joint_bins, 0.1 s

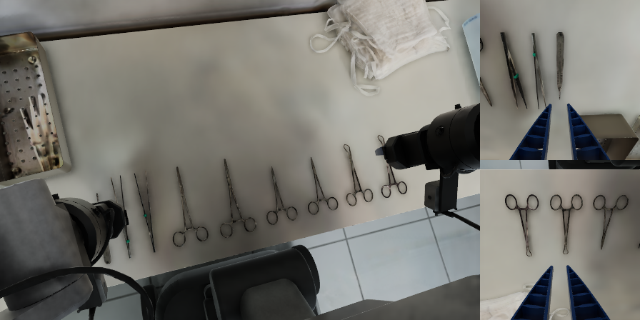R joints -79 -86 102 -140 122 -58 -8, 241 -243 113, 10 1 -100, -1 100 1, 18. L joints -63 90 -97 -135 -132 -50 11, 241 299 78, 13 0 -99, -2 100 -1, 21. Camera 191 172 703, 14 -22 -97, -23 -96 18

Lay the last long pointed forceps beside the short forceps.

137 120 121 132 124 131 116 48 128 128 128 128 128 128 128 56
